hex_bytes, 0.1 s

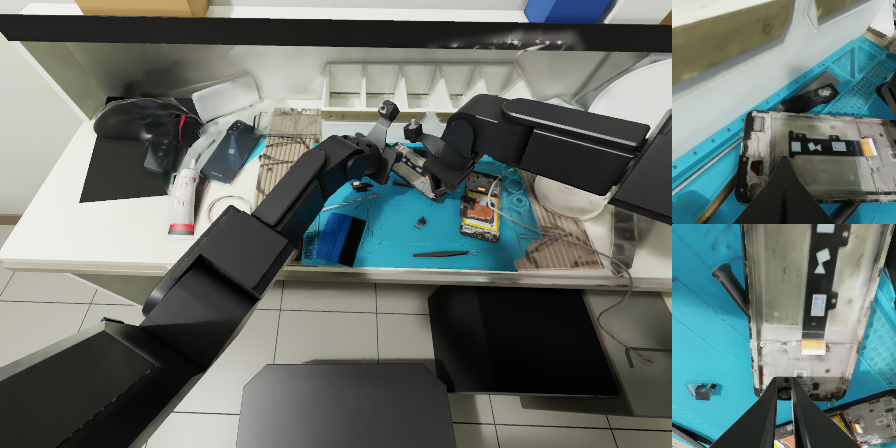R 205 483 358, -1 100 1, 70 0 72, 11. L 122 482 435, 66 57 49, 68 -16 -72, 0. Base. Camera 509, 0 87 50, 100 0 0

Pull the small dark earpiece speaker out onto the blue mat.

8047FC800800800800FAA800800800800800800FFF800800800
